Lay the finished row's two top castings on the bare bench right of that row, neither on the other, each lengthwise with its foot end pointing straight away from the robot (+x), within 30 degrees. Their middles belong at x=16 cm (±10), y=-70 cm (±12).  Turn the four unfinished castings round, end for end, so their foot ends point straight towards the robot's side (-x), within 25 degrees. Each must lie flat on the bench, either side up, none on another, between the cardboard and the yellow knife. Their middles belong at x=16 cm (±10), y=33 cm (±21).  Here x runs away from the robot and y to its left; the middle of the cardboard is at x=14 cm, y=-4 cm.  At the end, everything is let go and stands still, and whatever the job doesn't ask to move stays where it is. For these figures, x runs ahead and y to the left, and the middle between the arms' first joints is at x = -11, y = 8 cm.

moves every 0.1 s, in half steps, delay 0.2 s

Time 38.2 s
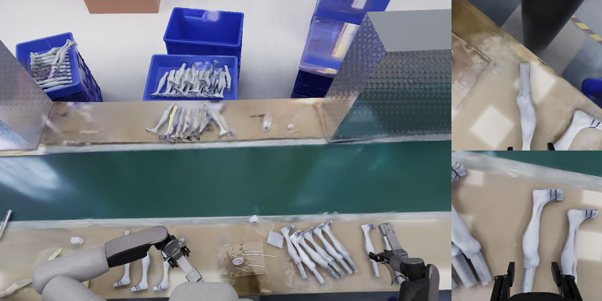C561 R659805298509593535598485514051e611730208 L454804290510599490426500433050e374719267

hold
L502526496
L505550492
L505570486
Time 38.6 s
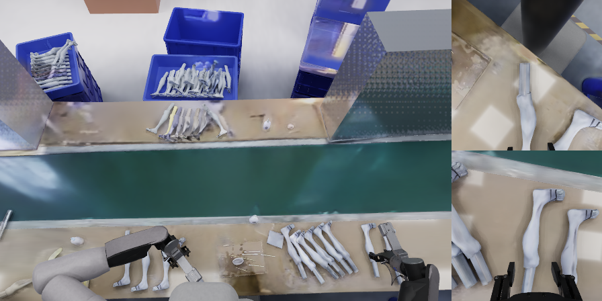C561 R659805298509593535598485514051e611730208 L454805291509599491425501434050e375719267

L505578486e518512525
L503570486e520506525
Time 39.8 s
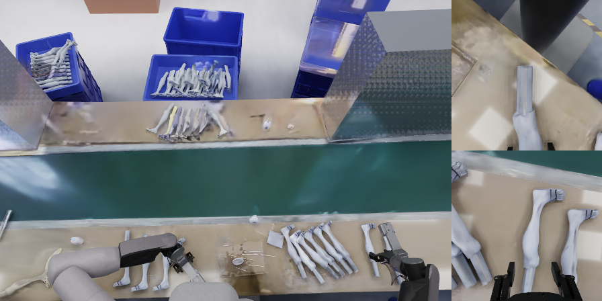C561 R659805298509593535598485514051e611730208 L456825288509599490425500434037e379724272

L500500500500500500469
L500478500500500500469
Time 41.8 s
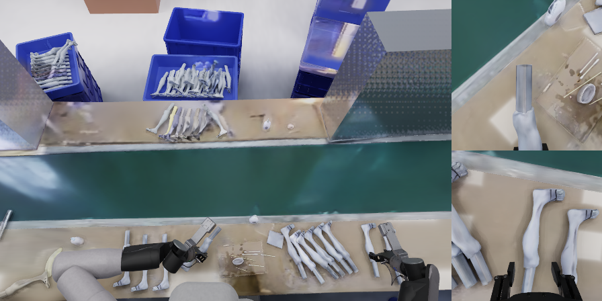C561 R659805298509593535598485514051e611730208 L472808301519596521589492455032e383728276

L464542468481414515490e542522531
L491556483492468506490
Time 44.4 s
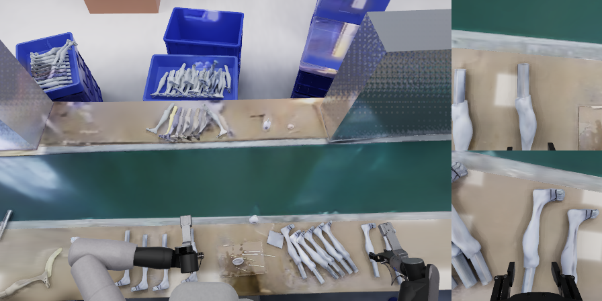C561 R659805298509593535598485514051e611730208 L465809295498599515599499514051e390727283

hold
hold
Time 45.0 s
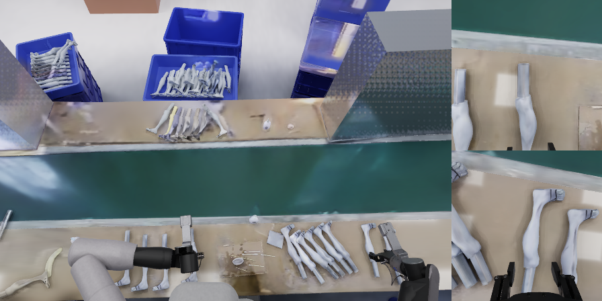C561 R659805298509593535598485514051e611730208 L465809294498599515599499514051e390727283

hold
hold
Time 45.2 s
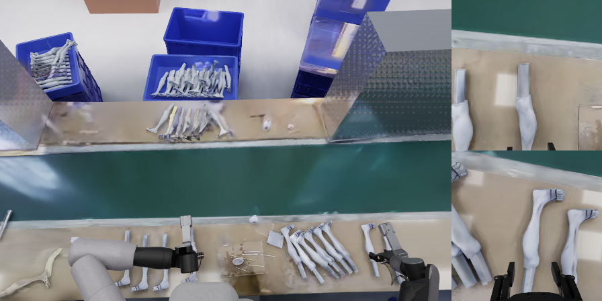C561 R659805298509593535598485514051e611730208 L465809294498599515599499514051e390727283

hold
hold
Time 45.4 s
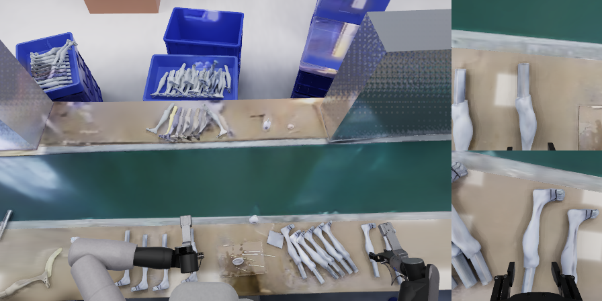C561 R659805298509593535598485514051e611730208 L465809294498599515599499514051e390727283

done
